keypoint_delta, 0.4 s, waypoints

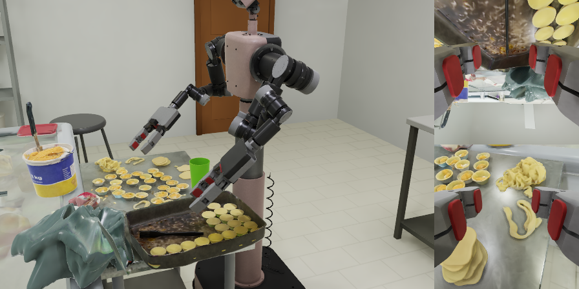R -381 772 2050, -57 57 -59, -66 11 74, 85. L -76 708 1377, -69 72 -2, 3 0 -100, 83. Base. Camera 845, 0 34 94, 100 0 0

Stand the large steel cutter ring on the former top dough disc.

R491510509510490494502485475 L500500500500500495500500504 B500500500
